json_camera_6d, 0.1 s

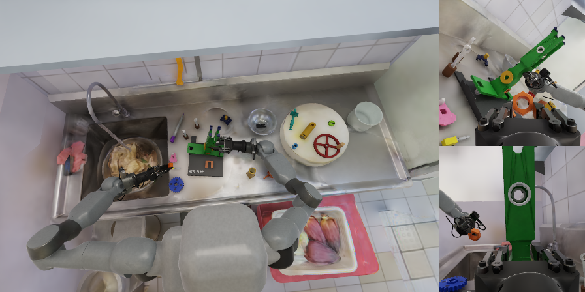R -50 -13 1213, -99 -8 -9, 4 -94 34, 41. L -253 107 1161, 89 -34 30, 41 30 -86, 34. Camera 1285, -2 -34 -94
{"right": {"position": [-0.050, -0.013, 1.213], "rotation": [0.116, -0.337, -0.934, 0.041, -0.938, 0.343], "gripper": 0.041}, "left": {"position": [-0.253, 0.107, 1.161], "rotation": [-0.204, -0.888, -0.411, 0.408, 0.305, -0.861], "gripper": 0.034}}

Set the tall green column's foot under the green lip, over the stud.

{"right": {"position": [-0.046, -0.013, 1.213], "rotation": [0.098, -0.330, -0.939, 0.041, -0.941, 0.335], "gripper": 0.042}, "left": {"position": [-0.253, 0.107, 1.161], "rotation": [-0.205, -0.888, -0.411, 0.408, 0.304, -0.861], "gripper": 0.000}}
